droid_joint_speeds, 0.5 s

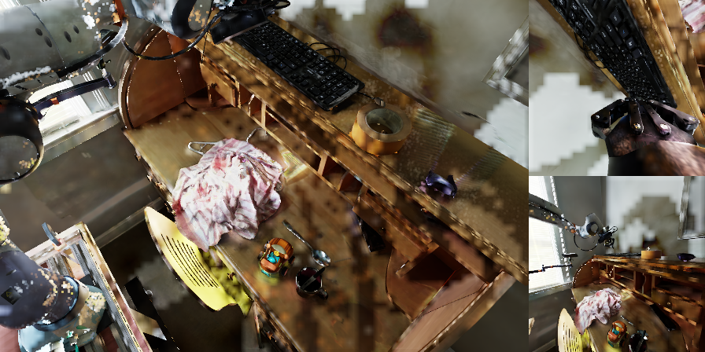R joints 20 16 -8 -85 1 145 -42, 790 177 510, 68 13 -72, -62 62 -48, 0. Camera 293 -465 978, 35 44 -83, 79 -62 0

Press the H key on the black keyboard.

[0.02, 0.02, 0.00, 0.02, -0.02, 0.00, 0.00, 1.00]
